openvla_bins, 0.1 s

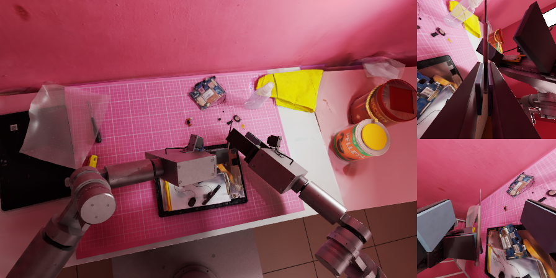R 76 -1 616, -69 -60 40, 47 5 88, 82. L 29 37 610, 83 -13 54, 55 8 -83, 4. Camera 743, 17 -25 -95

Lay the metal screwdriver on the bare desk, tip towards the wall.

127 128 128 128 127 128 255 128 128 128 128 128 128 0
